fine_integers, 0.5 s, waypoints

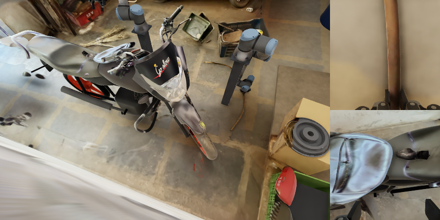R 376 -583 1233, 48 0 -88, -1 -100 -1, 87. L -210 687 18, 0 0 -100, -43 90 0, 16. Camera 1258 592 2006, -37 -32 -88, -47 88 -12
37563,-58315,123250,-30386,154,-7823,8734,-20980,68708,1791,-6902,30635,10,1640

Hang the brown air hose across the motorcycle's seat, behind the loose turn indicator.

33668,-50392,117158,-30305,3109,-6003,8736,-23152,69281,17846,-7137,30583,-67,0
